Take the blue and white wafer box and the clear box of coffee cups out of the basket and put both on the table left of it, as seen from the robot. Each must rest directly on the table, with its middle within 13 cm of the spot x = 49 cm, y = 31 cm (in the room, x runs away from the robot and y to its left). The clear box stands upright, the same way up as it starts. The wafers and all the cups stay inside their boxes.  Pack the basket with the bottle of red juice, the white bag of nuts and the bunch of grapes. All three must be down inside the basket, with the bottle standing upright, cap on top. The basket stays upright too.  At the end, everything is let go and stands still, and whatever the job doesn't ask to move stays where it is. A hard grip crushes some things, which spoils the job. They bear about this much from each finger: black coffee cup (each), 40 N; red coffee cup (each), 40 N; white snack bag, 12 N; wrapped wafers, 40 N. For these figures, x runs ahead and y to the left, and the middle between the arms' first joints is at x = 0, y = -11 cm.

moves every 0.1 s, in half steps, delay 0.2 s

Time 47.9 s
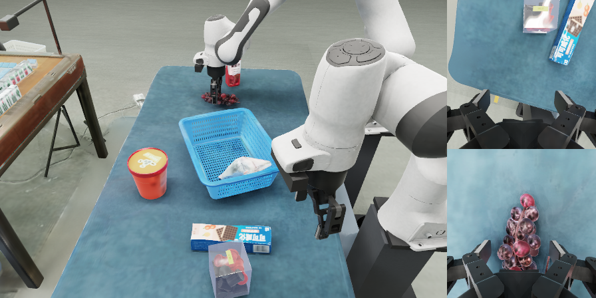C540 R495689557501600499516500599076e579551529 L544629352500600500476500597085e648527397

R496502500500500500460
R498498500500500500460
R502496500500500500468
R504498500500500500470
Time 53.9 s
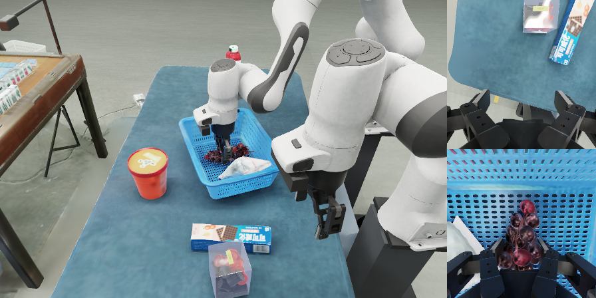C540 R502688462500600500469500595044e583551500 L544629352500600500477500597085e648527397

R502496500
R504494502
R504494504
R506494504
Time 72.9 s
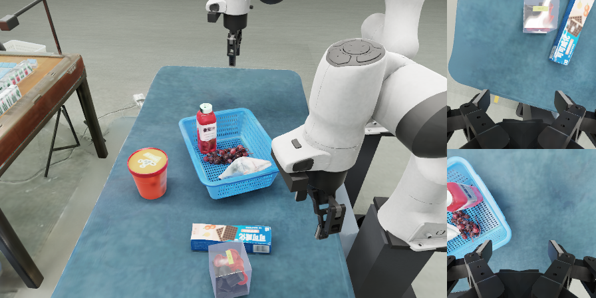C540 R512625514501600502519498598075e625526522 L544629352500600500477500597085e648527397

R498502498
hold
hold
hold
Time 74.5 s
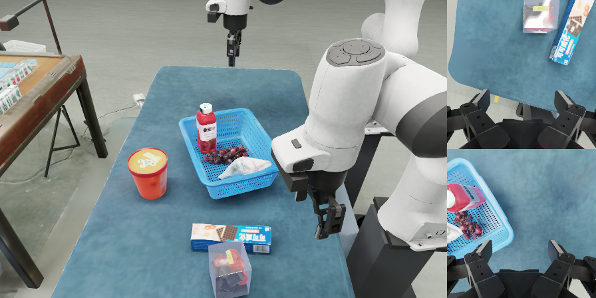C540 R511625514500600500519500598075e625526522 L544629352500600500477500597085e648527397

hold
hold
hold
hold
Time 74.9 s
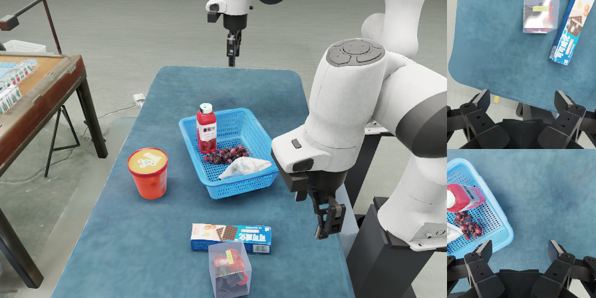C540 R511625514500600500519500598075e625526522 L544629352500600500477500597085e648527397

done
